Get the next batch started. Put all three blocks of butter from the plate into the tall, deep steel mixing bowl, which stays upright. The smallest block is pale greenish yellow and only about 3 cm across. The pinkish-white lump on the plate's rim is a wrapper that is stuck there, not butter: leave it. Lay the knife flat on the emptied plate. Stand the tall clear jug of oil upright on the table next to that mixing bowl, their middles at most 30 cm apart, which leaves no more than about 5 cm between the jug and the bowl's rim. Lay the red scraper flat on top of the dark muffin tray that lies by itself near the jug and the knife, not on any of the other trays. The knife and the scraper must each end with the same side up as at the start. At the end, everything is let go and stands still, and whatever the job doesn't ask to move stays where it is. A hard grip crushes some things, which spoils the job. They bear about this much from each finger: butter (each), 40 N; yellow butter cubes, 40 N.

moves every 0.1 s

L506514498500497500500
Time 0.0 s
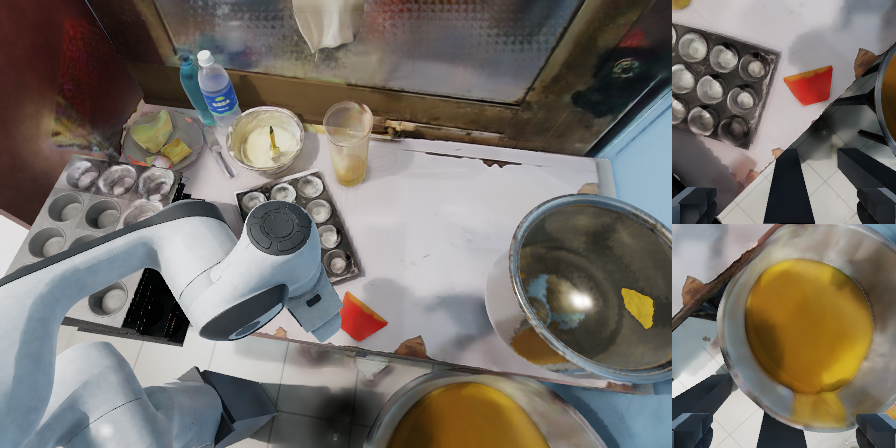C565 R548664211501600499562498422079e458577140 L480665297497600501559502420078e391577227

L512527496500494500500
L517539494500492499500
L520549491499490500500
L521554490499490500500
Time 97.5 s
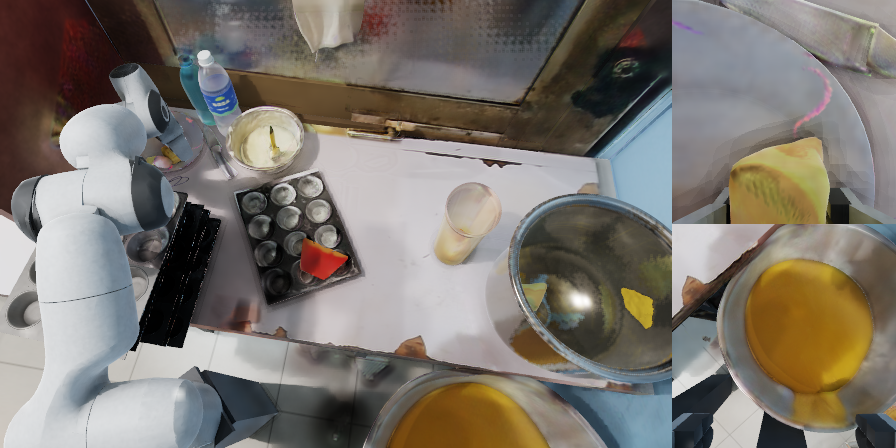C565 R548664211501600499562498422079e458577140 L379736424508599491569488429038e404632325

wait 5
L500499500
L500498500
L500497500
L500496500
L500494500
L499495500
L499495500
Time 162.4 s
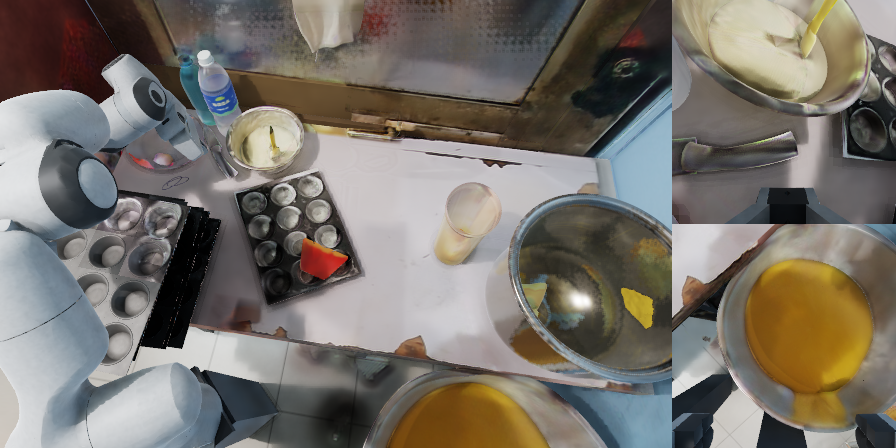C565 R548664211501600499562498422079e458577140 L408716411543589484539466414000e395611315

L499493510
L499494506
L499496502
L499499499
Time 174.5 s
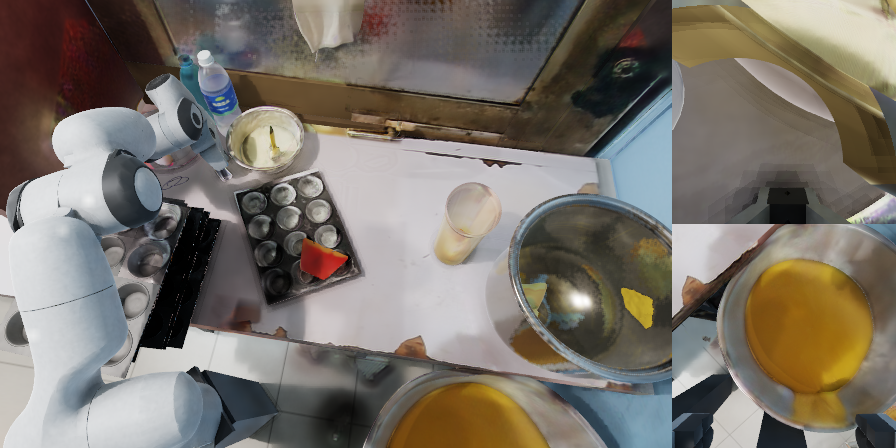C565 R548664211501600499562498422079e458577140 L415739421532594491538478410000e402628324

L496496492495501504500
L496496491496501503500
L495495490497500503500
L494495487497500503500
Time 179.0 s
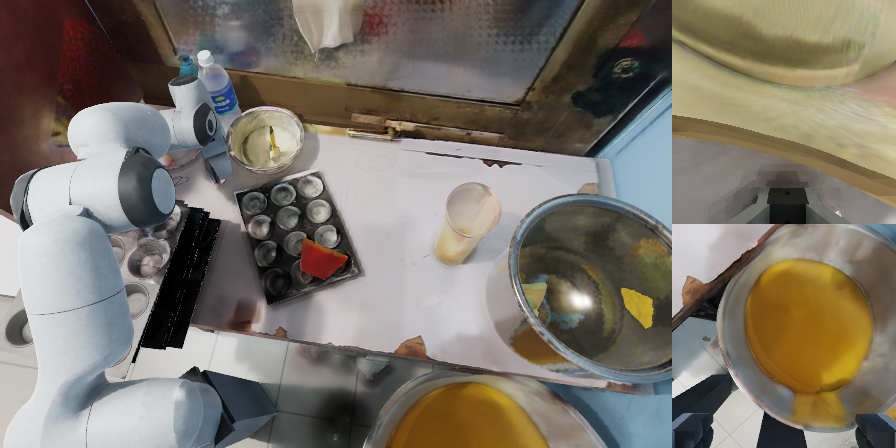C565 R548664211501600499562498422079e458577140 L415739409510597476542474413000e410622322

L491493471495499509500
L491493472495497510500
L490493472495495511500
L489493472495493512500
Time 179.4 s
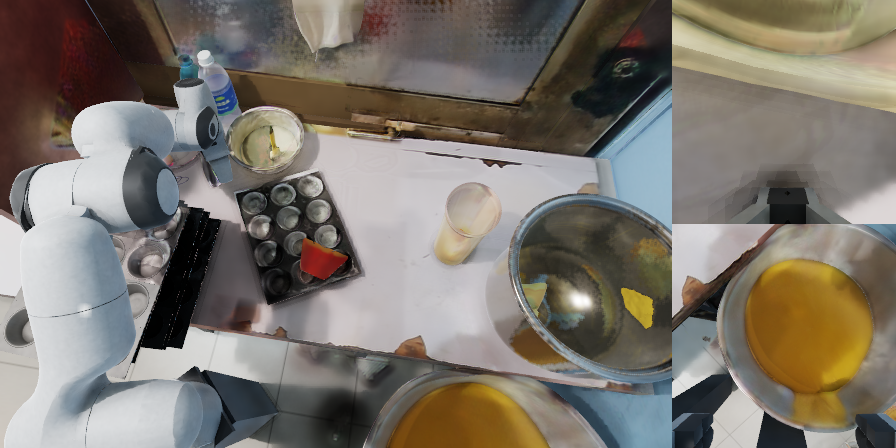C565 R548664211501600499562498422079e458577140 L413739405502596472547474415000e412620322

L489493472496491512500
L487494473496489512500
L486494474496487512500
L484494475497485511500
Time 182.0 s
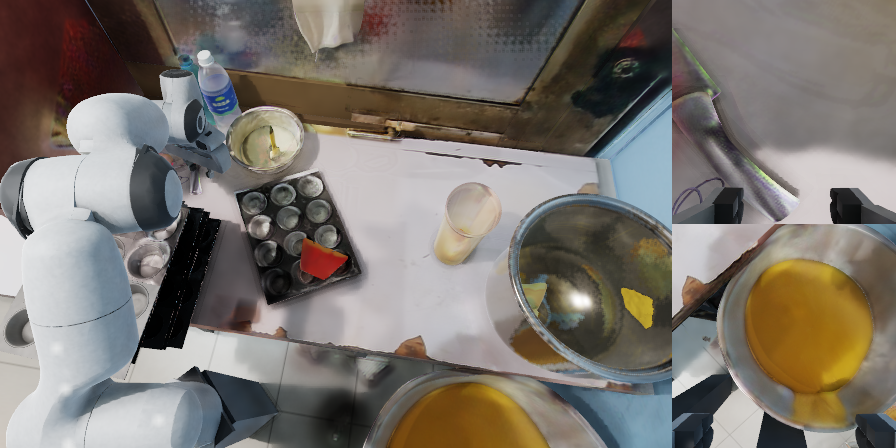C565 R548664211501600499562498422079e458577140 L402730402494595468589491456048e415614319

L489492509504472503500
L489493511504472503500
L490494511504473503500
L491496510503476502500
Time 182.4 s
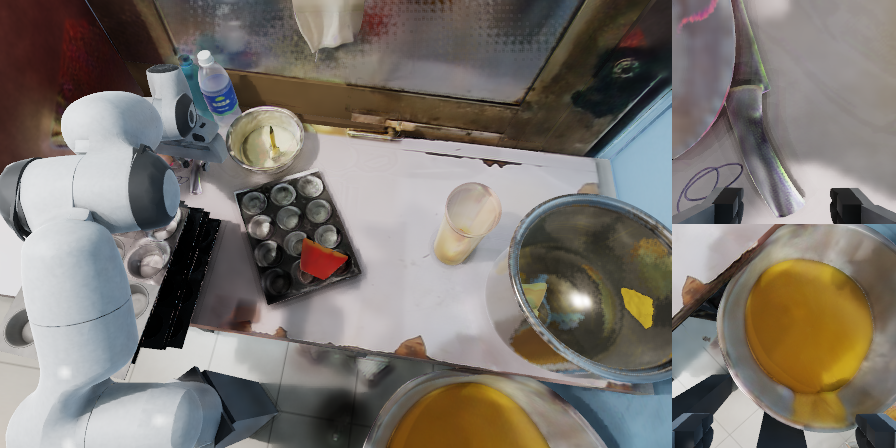C565 R548664211501600499562498422079e458577140 L398728405499596471598496482048e414614319

L492498509503479502500
L493499509503481502500
L493499509503481502500
L493499509503482501500
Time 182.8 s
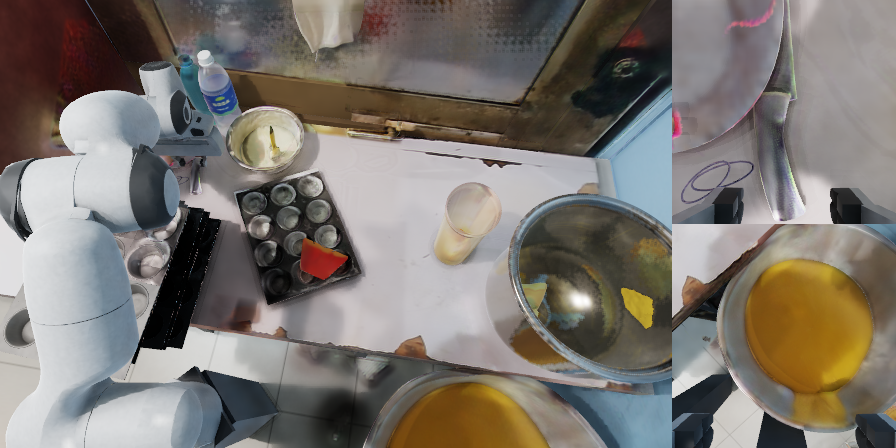C565 R548664211501600499562498422079e458577140 L396727407501596473600499499048e414615319

L494499508503484501500
L495499506502489501500
L497500505502492500500
L499500504502495500500
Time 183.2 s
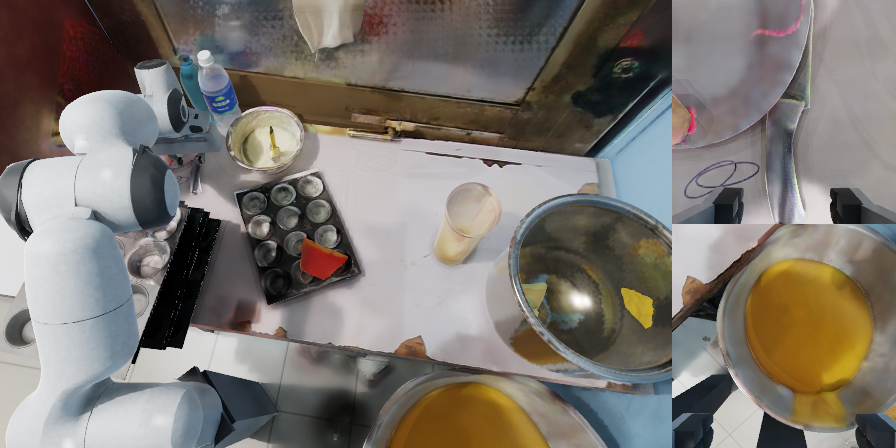C565 R548664211501600499562498422079e458577140 L395727408502597474600500507048e413615320

L500501503502496499500
L499501502501496499500
L499501502501496499500
L499501502501497500500
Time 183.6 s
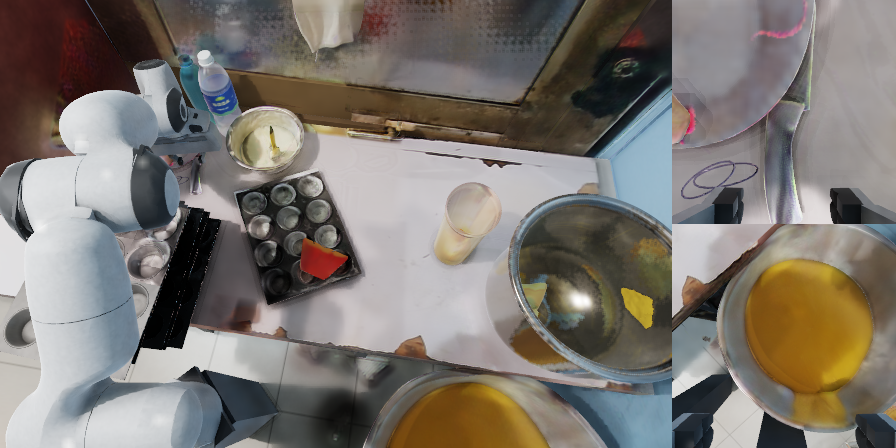C565 R548664211501600499562498422079e458577140 L395727408503597475600499509048e413616320

hold
hold
hold
hold
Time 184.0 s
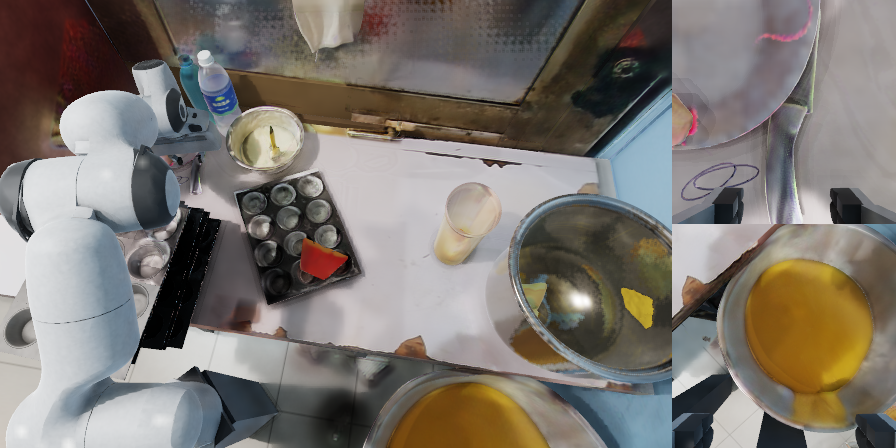C565 R548664211501600499562498422079e458577140 L395727409504597475599499511048e413616320

hold
hold
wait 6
L500507495500502500500
L500515491500503500500
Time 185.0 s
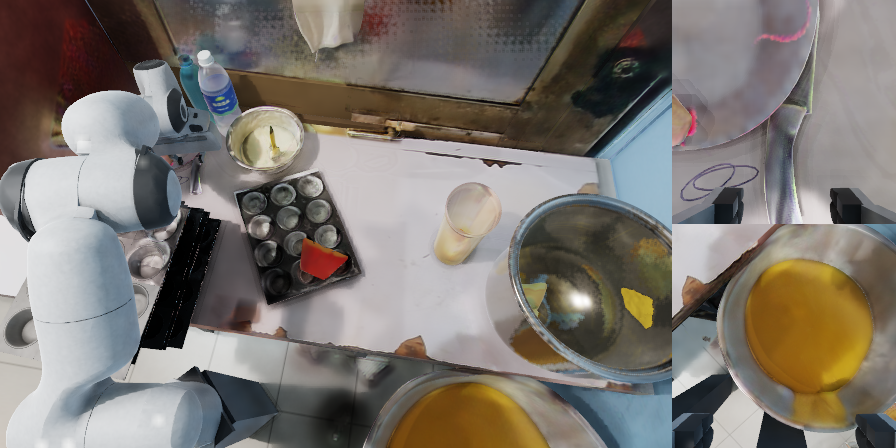C565 R548664211501600499562498422079e458577140 L395728409503597476599500511048e414616320

L500521490500504500500
L501523489500504500500
L501521491500504500500
L501516492500504500500
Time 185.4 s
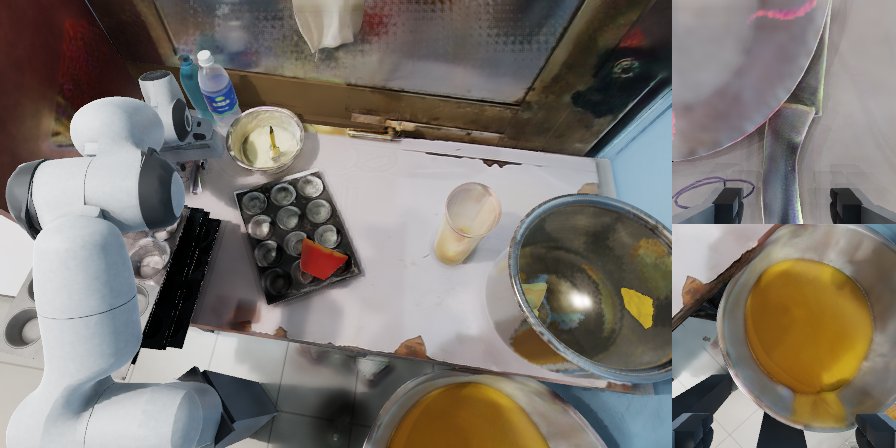C565 R548664211501600499562498422079e458577140 L395734407502597476599501510048e414618321

L501512494500504499500
L501509495500504499500
L501508495500504499500
L501509496500503499500
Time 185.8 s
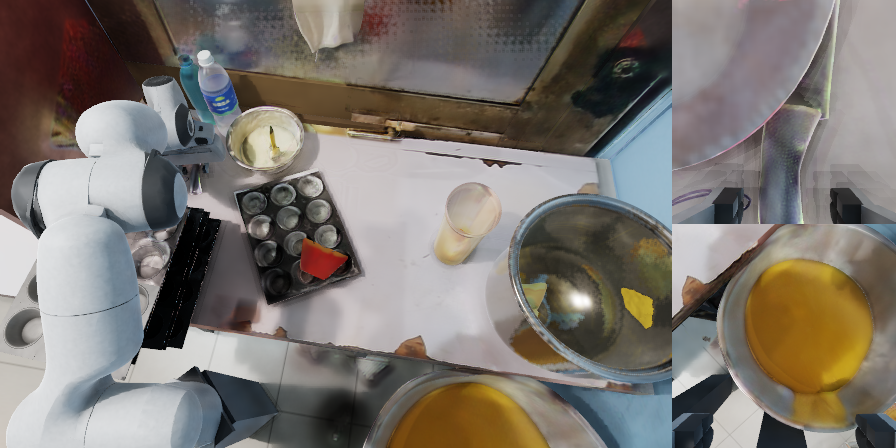C565 R548664211501600499562498422079e458577140 L395737407501597476600501510048e414620322

L501509496500503499500
L501507497500503499500
L502505497500503498500
L502502498500503498500
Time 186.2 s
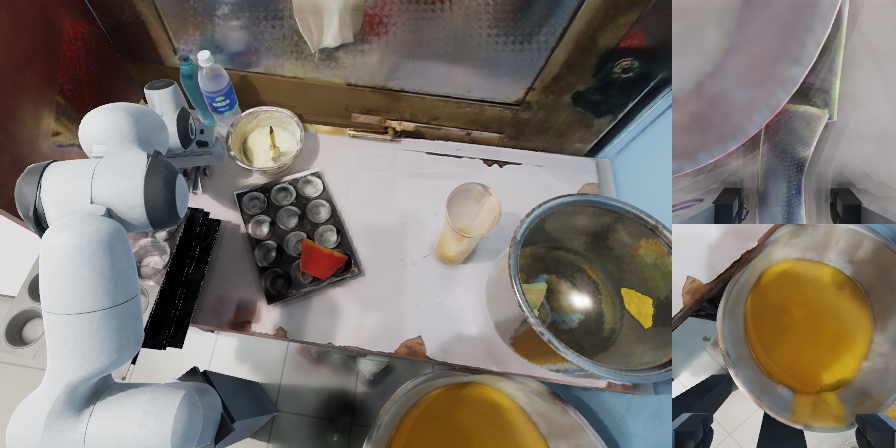C565 R548664211501600499562498422079e458577140 L395739406501597476600501510048e414621322

L502500498500503498494
L502500498500503498494
L502500498500503498489
L501500498500503498489
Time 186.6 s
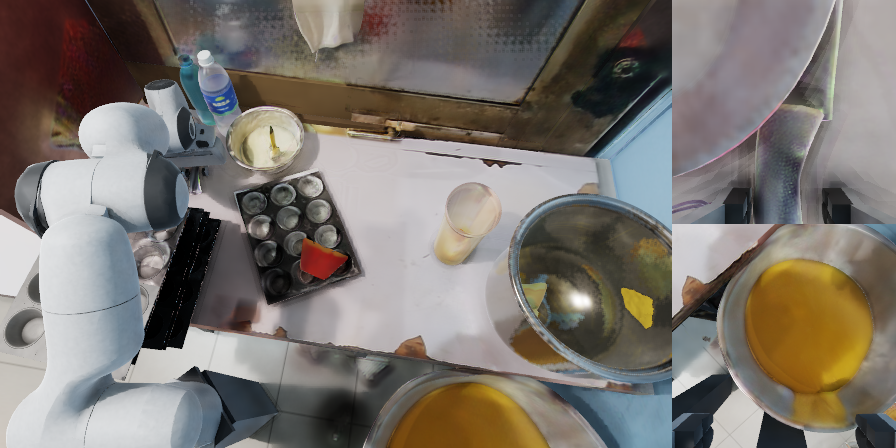C565 R548664211501600499562498422079e458577140 L395740406501597476600501508037e414621322

L501500498500502499489
L500500498500501499489
L500500498500500499494
L500500498500500499494
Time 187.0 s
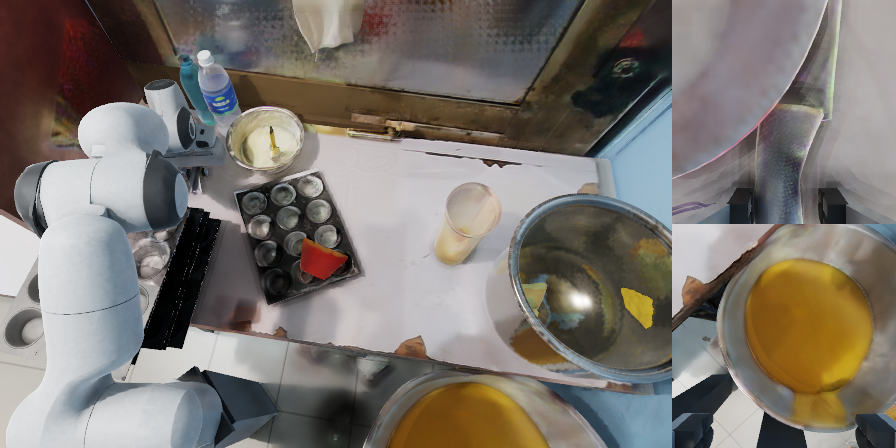C565 R548664211501600499562498422079e458577140 L395740406502597476600500507035e414621322

L500500498500500500494
L500500498500500500504
hold
hold
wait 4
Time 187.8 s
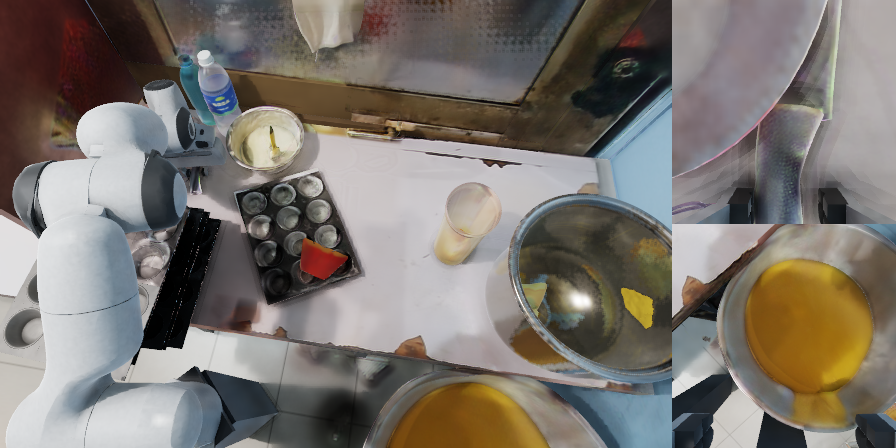C565 R548664211501600499562498422079e458577140 L395740406502597476600500507035e414621322

hold
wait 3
L500498500
L501497501
L501496498500506500500
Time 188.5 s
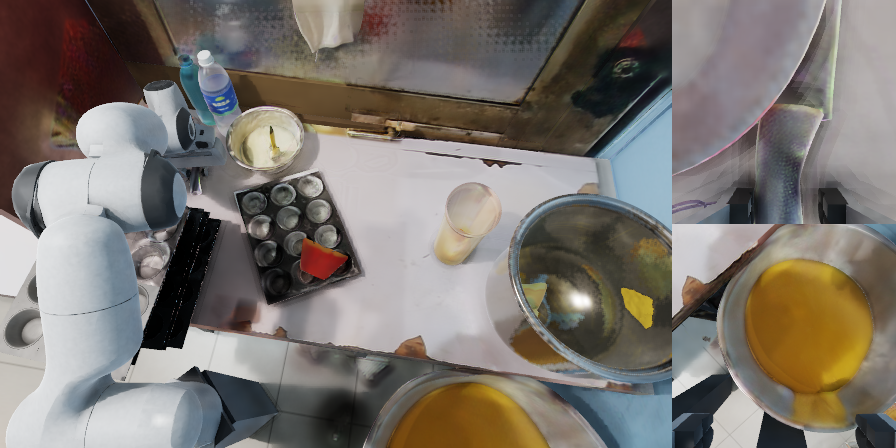C565 R548664211501600499562498422079e458577140 L395740406502597476600500507035e414620322

L501496495500511500500
L502495492500515500500
L501495491500517500500
L501495490500518500500
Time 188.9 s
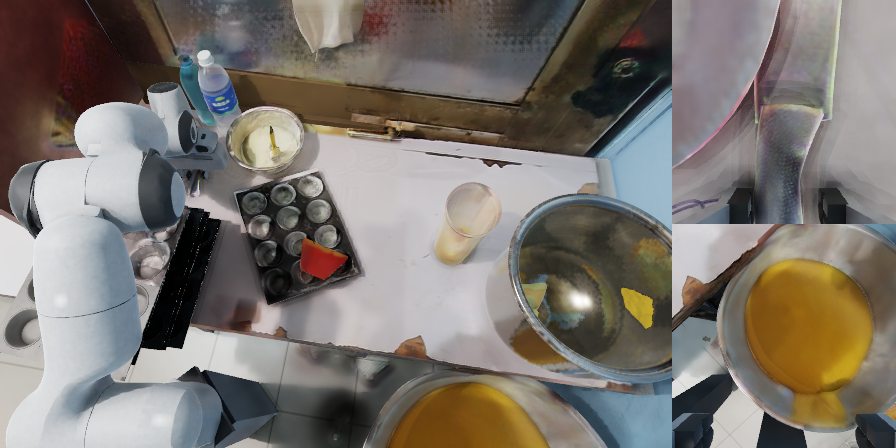C565 R548664211501600499562498422079e458577140 L396740404499597476600499493035e414619321

L501494490500519501500
L501494490500519501500
L501493489500519501500
L500479493500513500500
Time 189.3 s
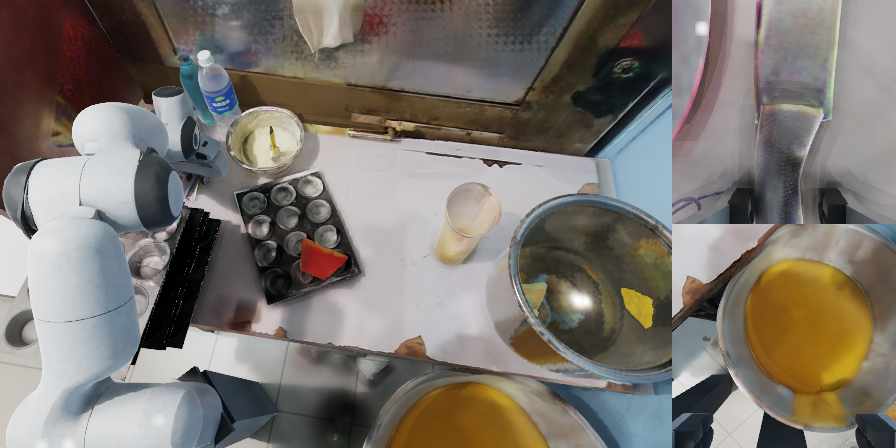C565 R548664211501600499562498422079e458577140 L396739401494597476597499474035e414616320

L498464497500508500500
L486460506501508501500
L474460513500511501500
L463470518499514501500
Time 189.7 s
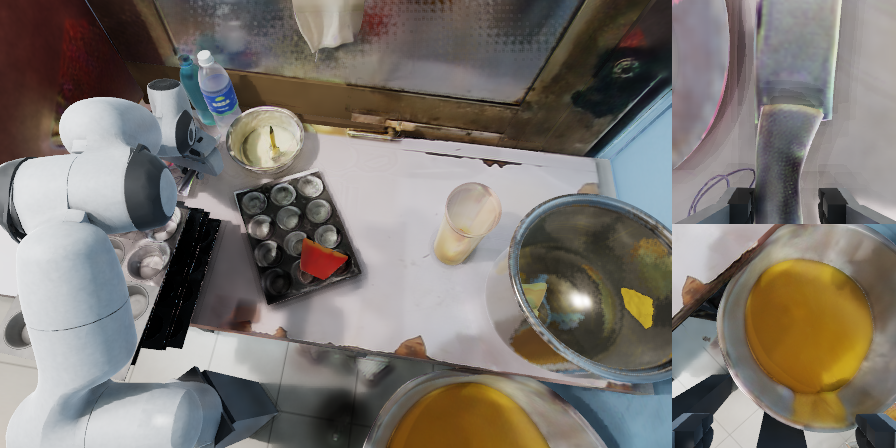C565 R548664211501600499562498422079e458577140 L394732402492597478593500464035e413612318

L455480521499515501500
L452489527499517501500
L452494532498519501500
L457498537498522501500
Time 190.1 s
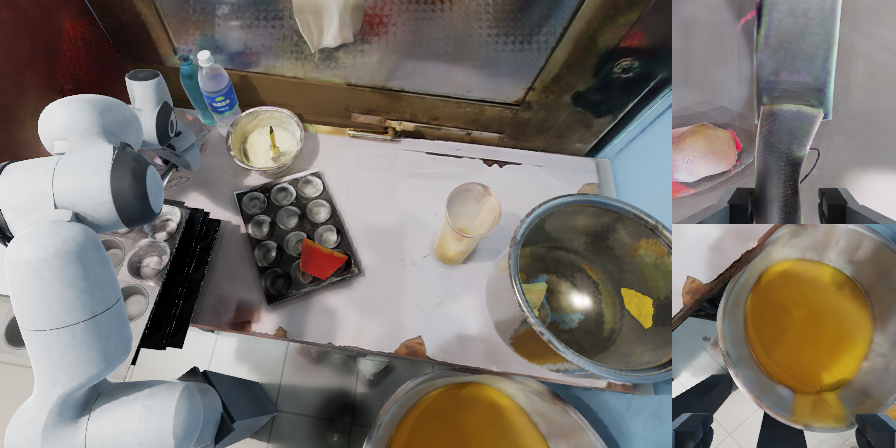C565 R548664211501600499562498422079e458577140 L381728406488597481586500448035e409613318

L461500542498525501500
L466501543498526501500
L470500544498527501500
L474500543499527501500
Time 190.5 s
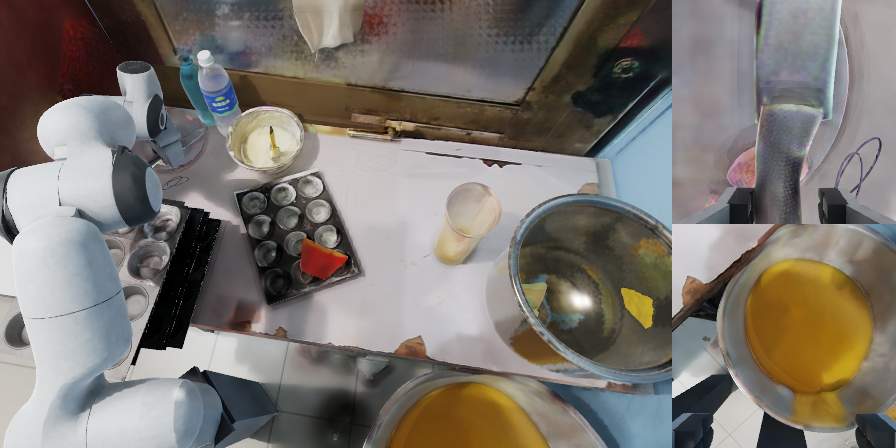C565 R548664211501600499562498422079e458577140 L371728415483597484569500427035e405620321

L476499542499527501500
L477499541499527501500
L477498540499527501500
L478500540499526501500
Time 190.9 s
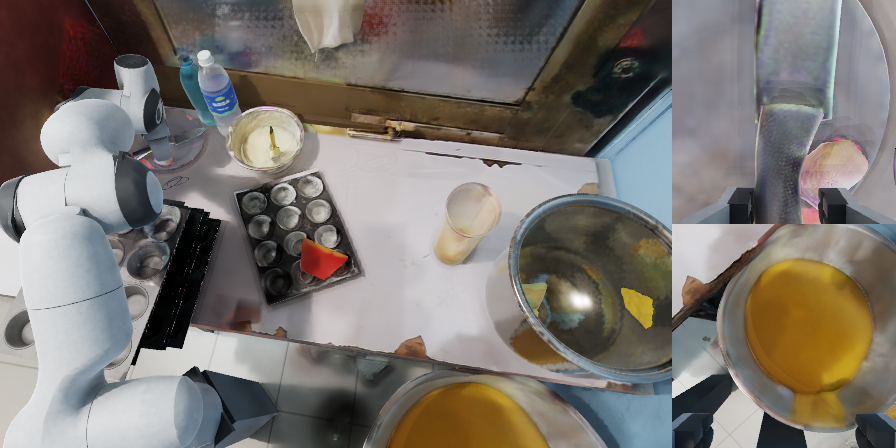C565 R548664211501600499562498422079e458577140 L366729424479597490545500411035e401628323

L479501537499524501500
L482502531499518501500
L486506524499511501500
L490509519499506501500
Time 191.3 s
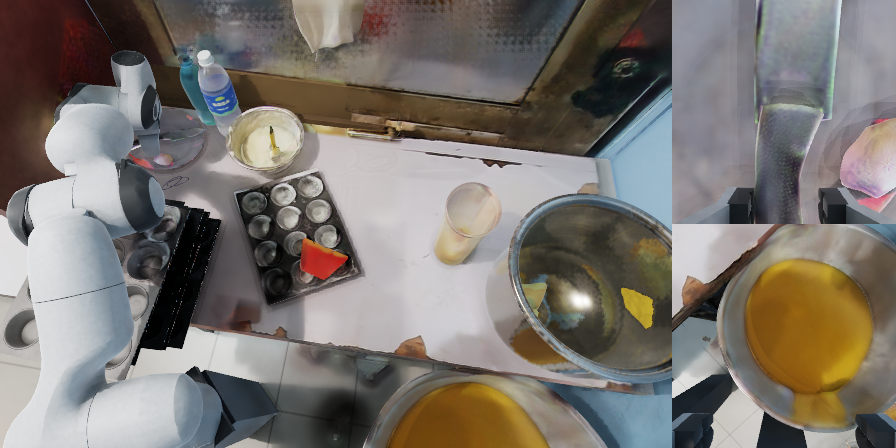C565 R548664211501600499562498422079e458577140 L362730430478597494529500404035e399636325

L492510515499503501500
L494509513
L495507511
L495505510
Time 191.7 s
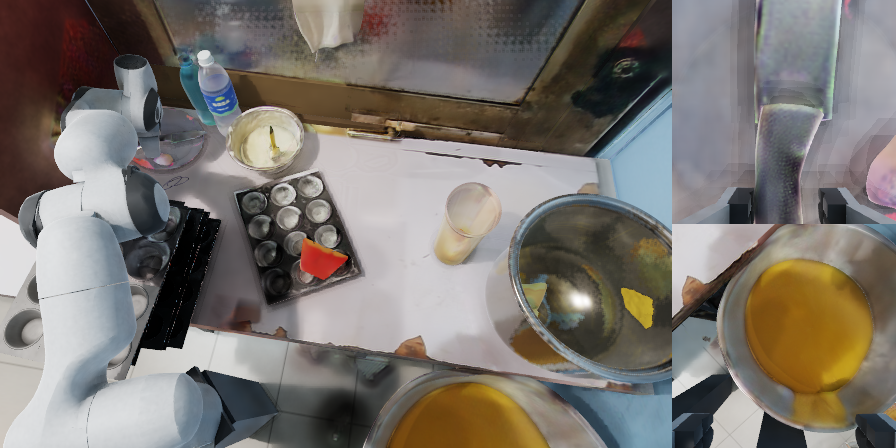C565 R548664211501600499562498422079e458577140 L361734432478597494527500404035e398642326

L496504509
L497504508
L497502507
L497502505
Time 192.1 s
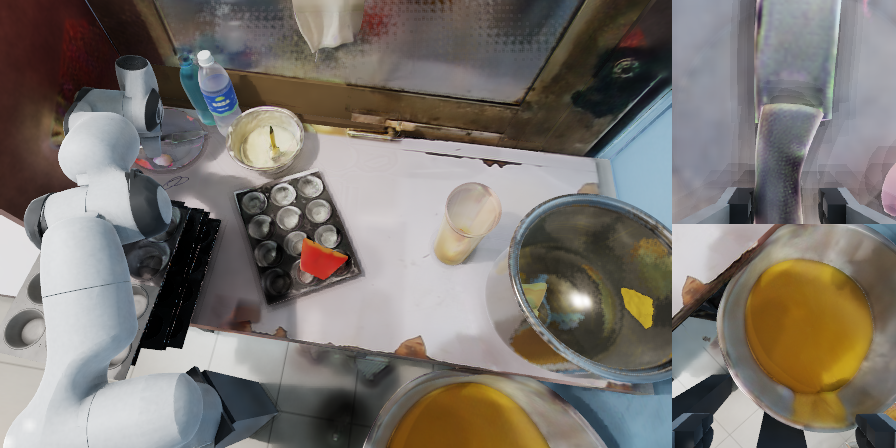C565 R548664211501600499562498422079e458577140 L360735434478597494527501404035e398645326

L497501504
L497501504
L497501503
L497501503
